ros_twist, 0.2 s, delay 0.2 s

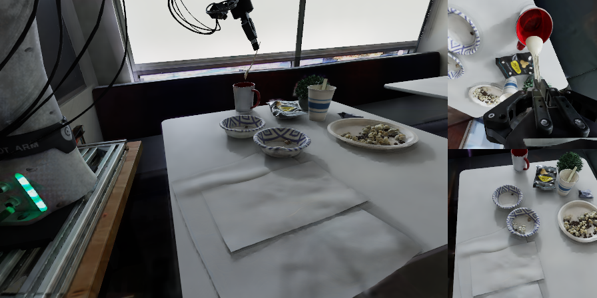R 558 455 248, 34 -16 -92, 42 91 0, 10. Camera 277 -408 287, 14 88 -46, 98 -18 -6

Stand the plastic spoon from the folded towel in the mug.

twist: {linear: {x: -0.041, y: 0.028, z: -0.156}, angular: {x: -0.08, y: -0.18, z: 0.00}}
gripper: {position: 0.000}
